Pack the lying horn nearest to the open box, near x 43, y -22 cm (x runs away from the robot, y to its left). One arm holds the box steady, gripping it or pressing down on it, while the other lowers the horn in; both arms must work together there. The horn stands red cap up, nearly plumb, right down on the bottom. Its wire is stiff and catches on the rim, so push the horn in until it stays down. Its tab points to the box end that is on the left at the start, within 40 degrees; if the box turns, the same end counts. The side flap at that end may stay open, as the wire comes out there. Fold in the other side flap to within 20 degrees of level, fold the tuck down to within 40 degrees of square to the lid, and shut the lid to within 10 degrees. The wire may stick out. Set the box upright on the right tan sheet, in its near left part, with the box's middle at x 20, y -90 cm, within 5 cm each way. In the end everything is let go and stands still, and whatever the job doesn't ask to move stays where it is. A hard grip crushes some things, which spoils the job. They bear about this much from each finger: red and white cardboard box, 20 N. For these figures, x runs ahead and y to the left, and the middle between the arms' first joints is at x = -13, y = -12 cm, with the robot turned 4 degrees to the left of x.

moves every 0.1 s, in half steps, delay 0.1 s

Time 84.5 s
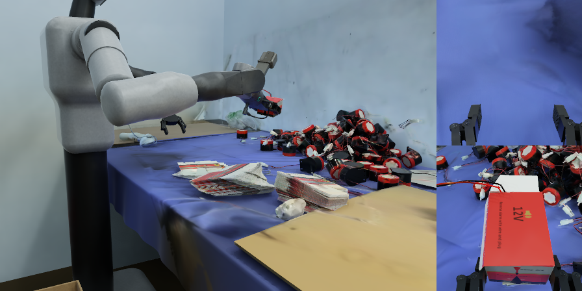C510 R539527545537536586589513456058e453512438 L455561644535571439413500450072e364476667

R511478452486508491500e487474481
R510482460488506492500e488478483
R508486468489504495500e493480488
R505488476491502496500e495484491
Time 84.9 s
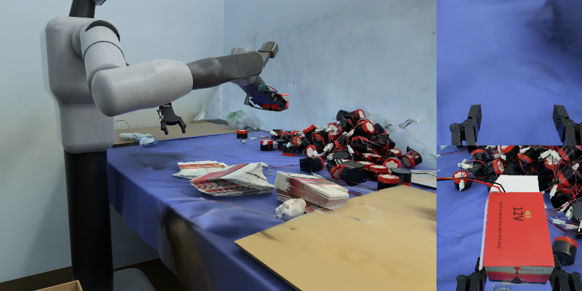C510 R542523536543541580587504451058e450507435 L455561644535571439413500450072e364476667

R500490485493502497500e496490494
R500496491e497494496
R500500496e499496497
hold
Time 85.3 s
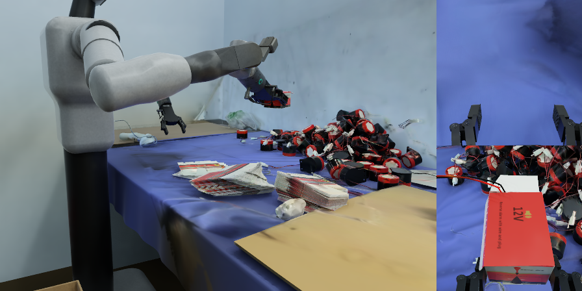C510 R542521533545543578587501450058e450505433 L455561644535571439413500450072e364476667

hold
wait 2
R521506479503508499500e494506499
R571522418509532500500e473524501
R624558320515564500500e444544502
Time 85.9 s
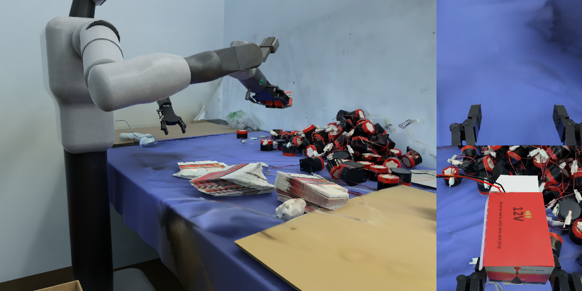C510 R545522530549542577584501446058e448506433 L455561644535571439413500450072e364476667

R636602213514590502500e415554502
R576580295506560505500e442532502
R537600246501568507500e430528503
R500624140497592505500e404528506
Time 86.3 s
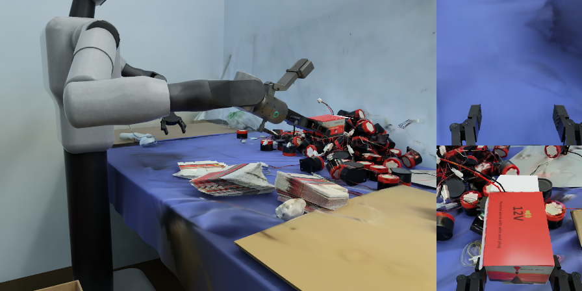C510 R566536486579537548550506413057e435514434 L455561644535571439413500450072e364476667

R482616218498570510500e425520505
R435596247494560508500e433510506
R406580229489566506500e430506509
R415578299492548512500e446504508
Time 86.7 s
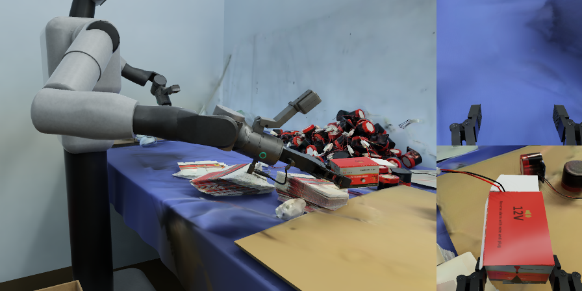C510 R560556428591540502501504400057e422517435 L455561644535571439413500450072e364476667

R447532405496522505500e472500503
R481506460498510499500e488500501
R485512475499506502500
R496504498
